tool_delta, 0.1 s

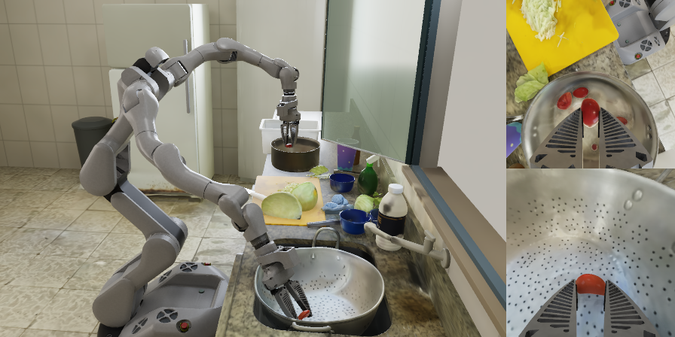R 144 860 1079, 48 78 -40, -64 0 -77, 49. L 179 636 2094, 3 99 -11, -85 8 52, 28. Camera 920, 0 34 94, 100 0 0

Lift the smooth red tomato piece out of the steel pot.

R501500506500500500499 L502500498500501500499
